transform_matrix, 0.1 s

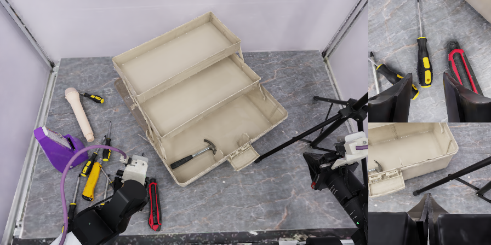R 229 -264 246, 92 22 -31, 24 -97 0, 0. L 206 187 78, 73 -11 -68, -24 -96 -11, 37. Camera 28 37 842, 45 0 -89, -3 -100 -1
right matrix: 0.303 0.235 0.923 0.229 0.075 -0.972 0.223 -0.264 0.950 0.002 -0.312 0.246; gripper: 0.000
left matrix: 0.643 -0.245 0.725 0.206 -0.247 -0.963 -0.106 0.187 0.724 -0.111 -0.680 0.078; gripper: 0.037

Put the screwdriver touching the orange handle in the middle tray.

right matrix: 0.303 0.235 0.924 0.229 0.076 -0.972 0.223 -0.264 0.950 0.003 -0.312 0.245
left matrix: 0.587 -0.152 0.795 0.219 -0.149 -0.986 -0.079 0.192 0.796 -0.072 -0.601 0.094; gripper: 0.038
